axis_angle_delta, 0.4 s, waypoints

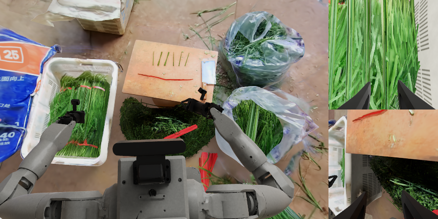R 504 -170 114, 48 60 -64, -8 -70 -71, 44. L 519 452 -18, 50 -6 -86, -11 -99 0, 34. Camera 40 -33 1367, 33 -1 -94, -5 -100 0

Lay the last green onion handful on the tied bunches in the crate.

right position: 0.0 0.0 0.0; gripper: 4.4
left position: -1.6 0.0 5.2; rotation: -0.51 0.84 -0.20 0.7; gripper: 3.5
